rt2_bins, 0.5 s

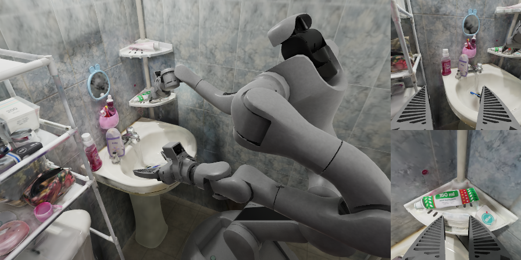R 776 -126 158, 72 -26 -65, -34 -94 0, 54. L 342 263 189, 93 1 -37, 2 -100 1, 119. Base. Camera -210 632 775, 55 -62 -56, -75 -66 0

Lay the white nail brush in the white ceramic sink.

0 133 130 128 128 128 128 139 128 128 128 128 128 128 2 128 128 128
